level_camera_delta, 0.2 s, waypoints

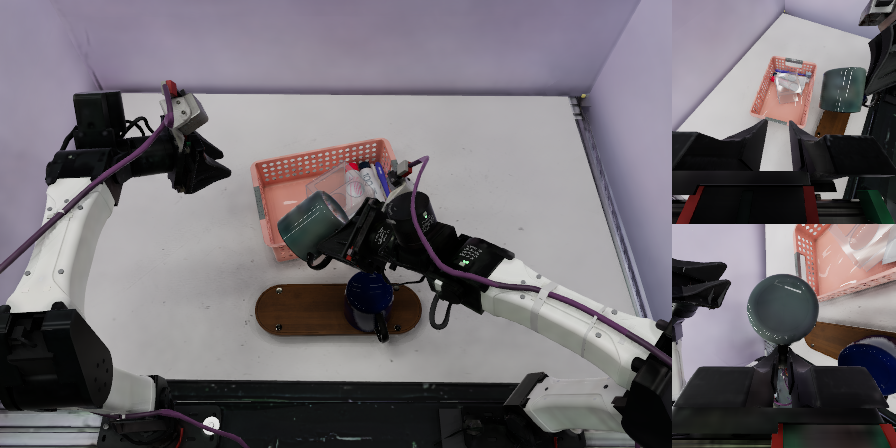R -18 730 401, -70 47 54, 57 82 3, 13. L -194 677 528, 82 36 45, 47 3 -88, 33. Camera 952, -1 86 52, 100 1 0

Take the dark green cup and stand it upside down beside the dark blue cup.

R500503487514506474487 L491511490493499505501
